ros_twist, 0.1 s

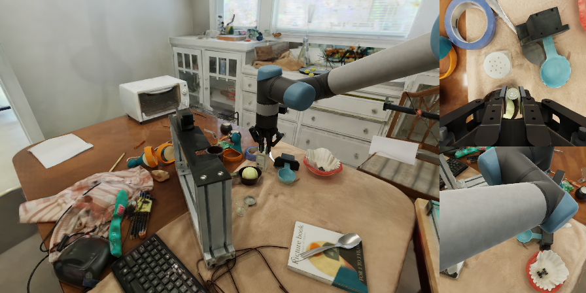R 720 -43 127, 0 -6 -100, -97 -23 2, 15. Camera 295 576 579, 63 -58 -51, -68 -73 -2

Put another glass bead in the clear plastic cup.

twist: {linear: {x: 0.000, y: 0.000, z: 0.000}, angular: {x: 0.00, y: 0.00, z: 0.00}}
gripper: {position: 0.000}
